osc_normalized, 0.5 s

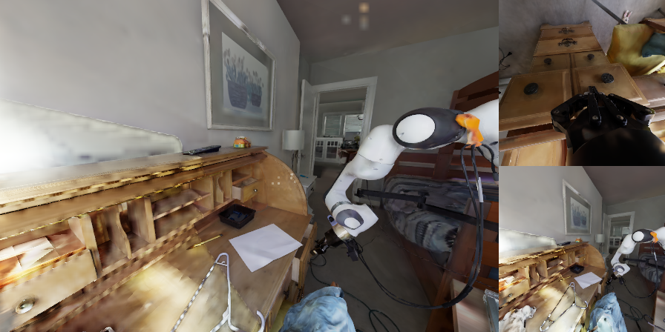R 570 -91 92, 54 28 -79, -28 95 14, 1. Camera 253 605 688, 74 -64 -21, -65 -76 0

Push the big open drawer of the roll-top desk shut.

[0.151, 0.045, -0.003, 0.006, -0.011, -0.008, 1.00]
